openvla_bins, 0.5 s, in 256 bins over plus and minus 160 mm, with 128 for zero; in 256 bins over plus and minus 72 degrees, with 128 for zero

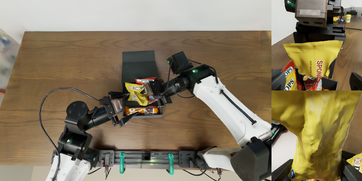R 37 35 593, -81 40 43, -31 -91 26, 54. L -15 48 538, 90 -34 26, 41 87 -26, 73. Camera 792, -2 -33 -94

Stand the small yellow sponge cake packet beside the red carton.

128 128 128 128 128 128 142 144 121 132 128 128 129 204
